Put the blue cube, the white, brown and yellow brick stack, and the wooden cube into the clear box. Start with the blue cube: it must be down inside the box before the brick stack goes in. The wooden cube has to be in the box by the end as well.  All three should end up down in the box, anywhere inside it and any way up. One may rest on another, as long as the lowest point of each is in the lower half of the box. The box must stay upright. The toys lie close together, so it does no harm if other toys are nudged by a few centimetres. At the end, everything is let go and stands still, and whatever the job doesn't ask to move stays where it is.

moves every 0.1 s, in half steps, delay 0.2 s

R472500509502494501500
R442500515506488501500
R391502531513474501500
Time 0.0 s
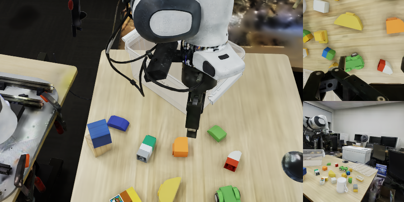C553 R527655349499596473523527594088e420539376

R350498542521460503500
R313498550527448504500
R295498552531440504500
R287510550532438502500
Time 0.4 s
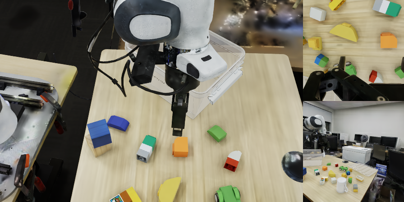C553 R515658354498598478510522597088e412536377

R288520551533438500500
R306546551528448497500
R325566553522460495500
R374576543514474493500
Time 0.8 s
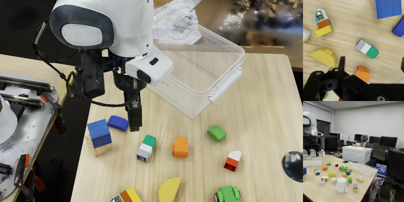C553 R487661360497600493481507598088e391532378

R416578534510486493500
R459552521505492494500
R483526512504496495500
R499508506
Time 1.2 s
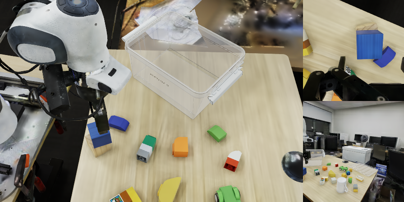C553 R469671365498600498469501595088e379532377

R505500503
R505500503
R505500503
hold
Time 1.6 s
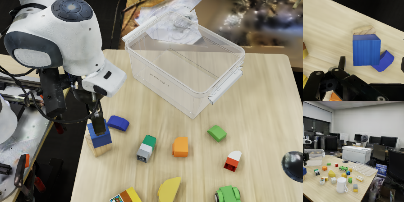C553 R467675366499600499468501595088e379532377

hold
hold
hold
hold
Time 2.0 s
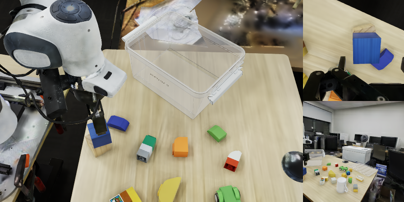C553 R467674366500600500468500595088e379532377

R499512493
R502524486500498500500
R502538486
R501548489
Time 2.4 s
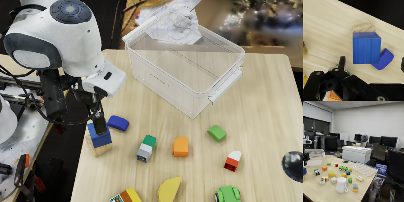C553 R467675366500600500468500595088e381532376

R501554494
R499556497
R498548499
R496540500
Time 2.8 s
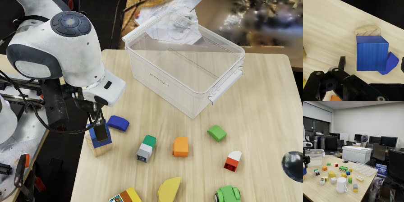C553 R467681364501600501467500594088e387532376

R498526499
R498514499
R500504500
hold
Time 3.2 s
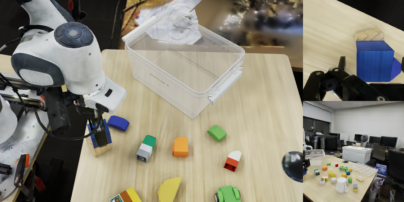C553 R467687364500600500467500594088e395532376

hold
hold
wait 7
R502498501500498500460
R502498501500498500460
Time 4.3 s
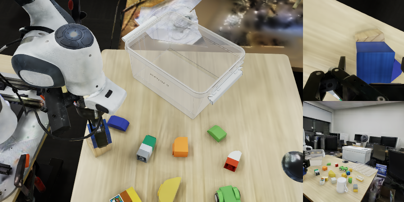C553 R467687364500600500467500594088e396532376

R500498500500498500460
R500498500500500500460
R498498499500500500460
R498498499500500500460
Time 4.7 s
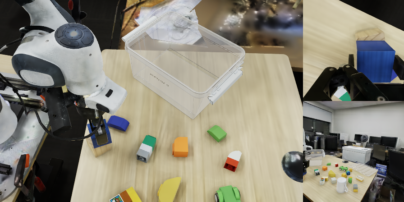C553 R467687364500600500466500594059e396532376

R498498499500500500460
R498498499500500500460
R498474499500500500460
R498452499
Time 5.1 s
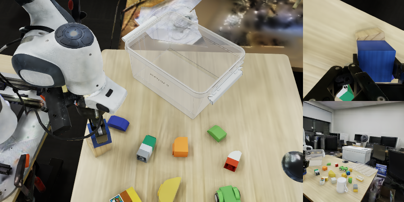C553 R467687364500600500466500594052e395532376

R508408506499504502490
R521372512500510500490
R553356529498522499490
R578356545496532498490
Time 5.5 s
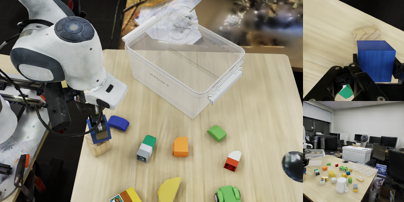C553 R468681366499600502466498594052e389532376

R603382563494542499490
R622410579495548502490
R637444590497554505490
R647468595498558508490
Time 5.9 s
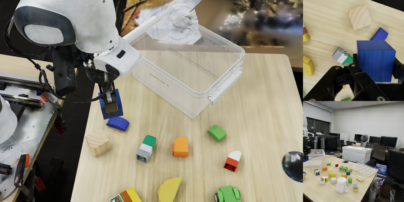C553 R479660372503600501480499598052e377532377

R656490595500560509490
R662504598499562511490
R665514599499562511490
R667520600500560509490
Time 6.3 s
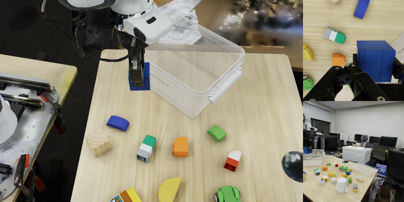C553 R498650386504600501506499600052e388532380

R669528601500556509490
R670534599498554508490
R662548593498546508490
R654560585496540509490
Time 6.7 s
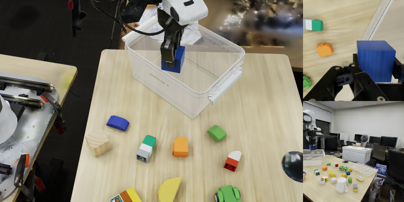C553 R519649400503600502533497594052e409535383

R621576563494528508490
R591586542495518506490
R556572522493510506490
R532550506494508504490
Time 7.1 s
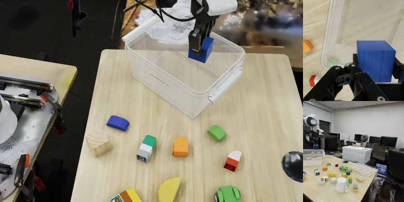C553 R538654413502600503549497587052e427543386

R522530501495506502490
R513518500495506502490
R509516500495504502490
R505518498495504502490
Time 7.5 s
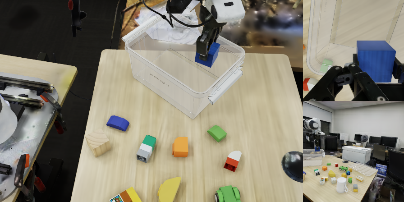C553 R543659415501600503550497586052e434547388

R504520500496504503490
R504516502
R502510501
hold
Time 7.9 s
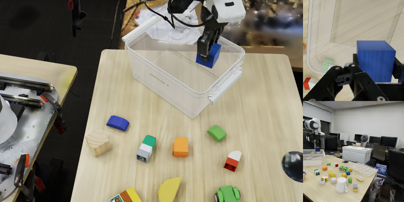C553 R543661414501600501552499586052e435548388

hold
R498494499
R498496499
R496496498
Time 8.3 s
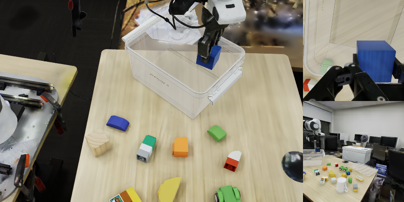C553 R544662415500600500552500585052e437549388

R496498498
R496498498
R496498498
R496498498
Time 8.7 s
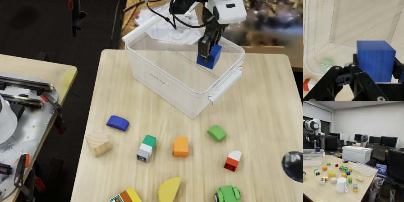C553 R544662415500600501552500585052e437549388

R496498498
R495526502
R491556505
R493596506
R497628507
R504648506
R506654505
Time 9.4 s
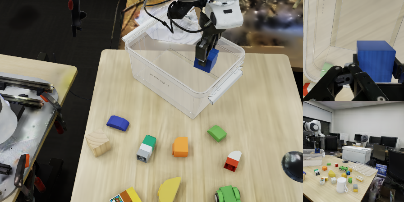C553 R542668415499600501552500585052e438551388

R509638504
R511620505
R512588503
R514564504
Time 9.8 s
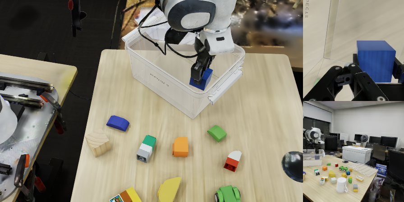C553 R541688415498600501552500586052e446558389

R514536502
R516520503498500495490
R517510501498500495490
R517508501498500495490
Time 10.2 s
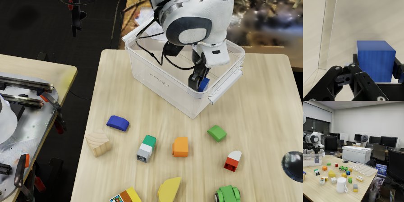C553 R540697415498600501552500586052e449562389

R516508503
R514510502
R513510501
R509510500
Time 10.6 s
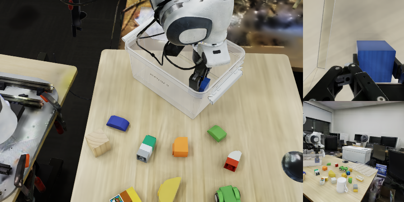C553 R541697415498600501552500586052e450562389

R504506500
R503502499
hold
hold
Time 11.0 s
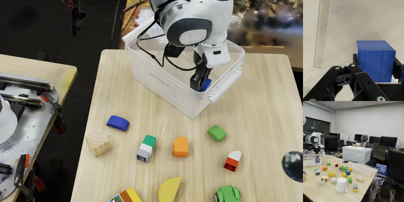C553 R542699416500600501552500586052e450563390

hold
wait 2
R498500499500500500516
R498498499500500500516
R498498499500500500516
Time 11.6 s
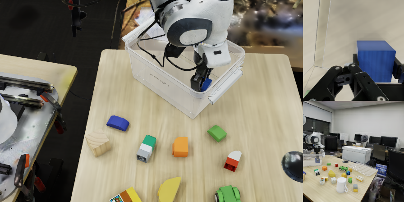C553 R543698416500600500552500586052e450563390

R498498499500500500510
R498472499
R498444499
R494394495500496500500
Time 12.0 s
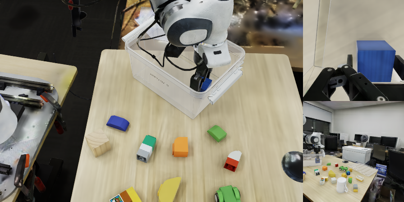C553 R543698416500600500552500586068e450563390

R485352489499490502500
R467324467498480504500
R450312446500468504500
R425336410502458505500
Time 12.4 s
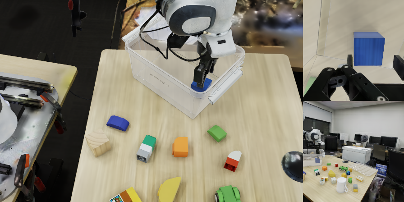C553 R545686415502600500551499586068e446558389

R402364384502452505500
R382410361504448506500
R370446353504446506500
R362476352506442507500
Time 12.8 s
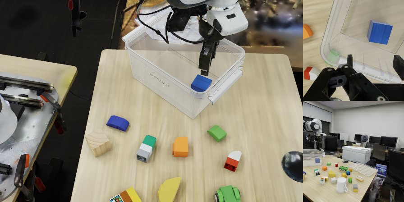C553 R541662402503600498534501594068e432546384

R362494352506440505500
R368506352507438503500
R374512353506438501500
R380520356507438499500
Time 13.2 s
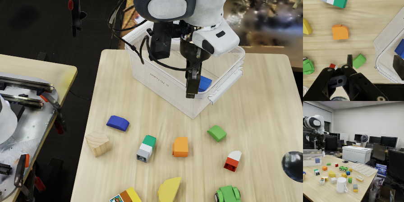C553 R525657378499600498507502600068e419538379

R383526359506440496500
R387540363506442496500
R393550366506446496500
R401574376506450496500
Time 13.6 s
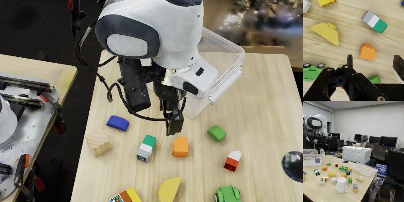C553 R510661353498600498478502598068e411535375

R409592383506454496500
R428618409506462496500
R445640428505470498500
R468634459505482498500
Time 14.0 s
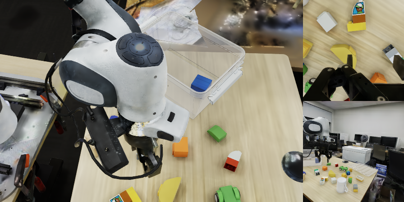C553 R495671332499600498456501590068e410535371

R484622477503488499500
R496580489504494497500
R502544496504496497500
R507514499
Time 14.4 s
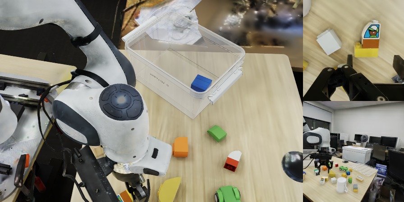C553 R489689325498600499448500585068e420540366

R510498498504498495500
R510496498503498495500
R506496501
hold
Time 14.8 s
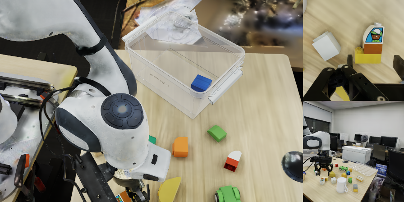C553 R489693325498600499447500585068e424542364

hold
hold
hold
hold
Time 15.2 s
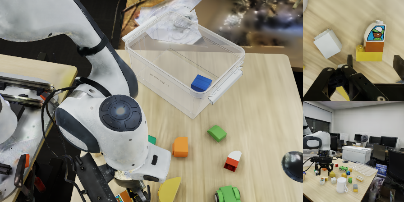C553 R490693324500600500447500585068e424542364

hold
R501510498
R506520496500504500500
R504532495
R504544497
R502550496
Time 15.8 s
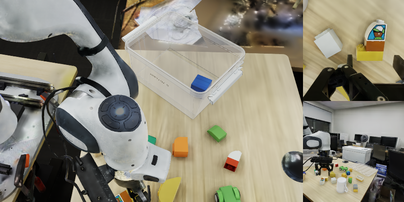C553 R490693324501600500447500585068e424542364

R502554496
R502548496
R502540496
R504528497
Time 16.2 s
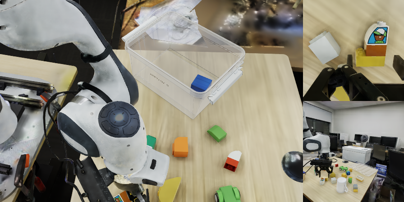C553 R490698325501600500448500585068e427544362

R506518496
R506512496
R507510494
R506510496
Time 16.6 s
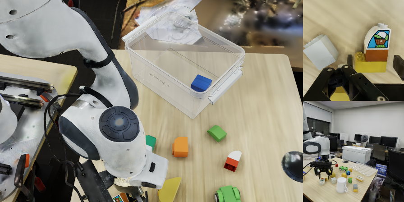C553 R489702325500600500448500586068e429546361

R506510496
R504510495
R504508497
R501506498
hold
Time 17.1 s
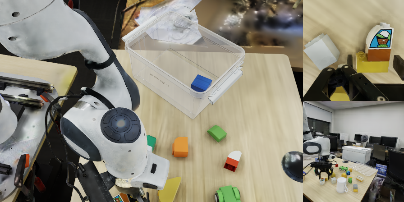C553 R490702325500600500448500585068e430546361

hold
hold
hold
hold
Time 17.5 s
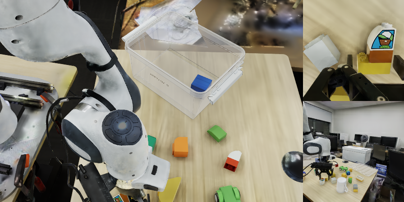C553 R490703324500600500448500585068e431547360

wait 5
R500496500500502500460
R500496500500502500460
R500496500500502500460
R500496500500500500460
R499496502500500500460
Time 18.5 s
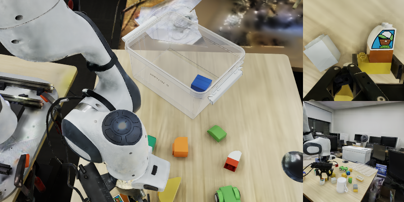C553 R490703324500600500448500586051e431547360

R499496502500500500460
R499468502500500500460
R497440501
R499390511501506503490
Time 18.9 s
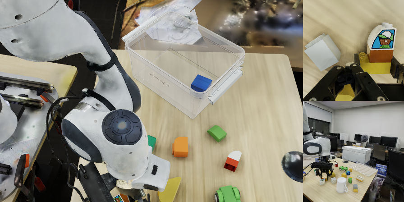C553 R490703324500600500448500586048e431547360

R498350519501512503490
R505324546500524504490
R511314571498532504490
R523332608498540504490
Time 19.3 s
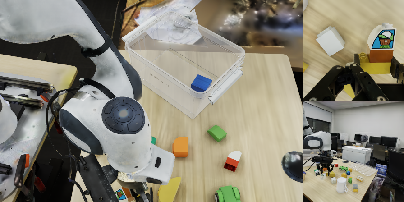C553 R493690325501600501451500587048e422541364

R530356629498546504490
R541394649497552505490
R550422658497556505490
R558450664495560506490
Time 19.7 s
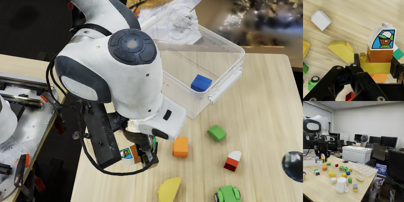C553 R498664340502600502469499595048e405534373

R566470666495562506490
R571486665497562507490
R573498664497562507490
R579510663497562507490
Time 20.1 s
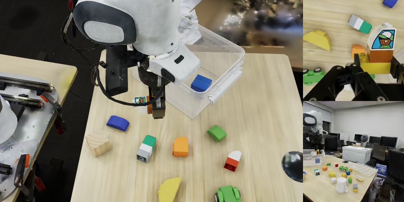C553 R507655366503600502498498600048e401533379

R583518662496560509490
R587526664496556509490
R588532665496552509490
R588542660497546507490
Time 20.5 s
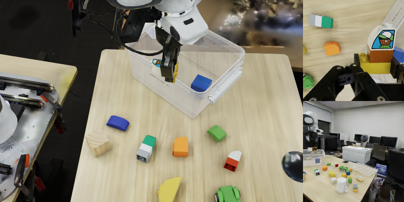C553 R517653393503600503527497596048e408535382

R586550655495540506490
R572562620495528506490
R559572587494518508490
R541560545492512507490
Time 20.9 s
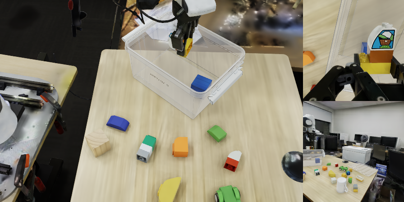C553 R526655415503600503546496589048e419539385

R528544515493508506490
R519526502492504503490
R511514496492504503490
R507510494492502503490
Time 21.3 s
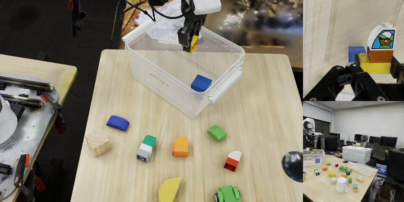C553 R532663426501600504552496586048e430545388

R504512495492502503490
R504512497495502502490
R502512501
R502508501
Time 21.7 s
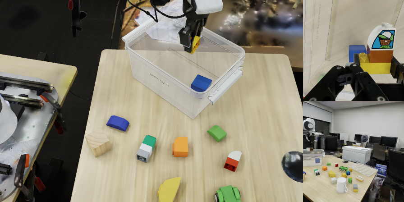C553 R533663426501600502552498585048e431545388

hold
hold
hold
hold
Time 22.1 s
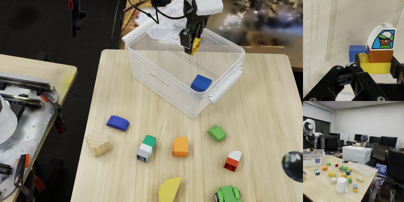C553 R533665426500600500553500585048e432546389

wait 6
R498528499
R498556499
R498598499
R502630501
R504648502
